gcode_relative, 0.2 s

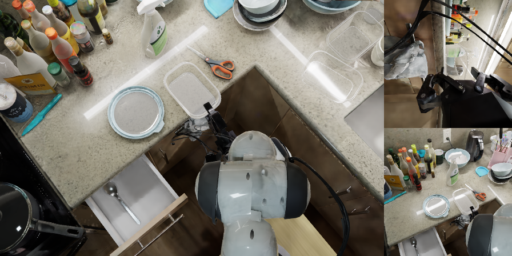R 523 -318 39, 99 -12 2, -2 2 100, 85. Camera 221 -22 1258, 22 -17 -96, -62 -78 0

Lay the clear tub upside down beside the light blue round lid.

G91 G1 X0.3 Y0.1 Z0.0 A0.0 B0.1 C0.2 S85.2
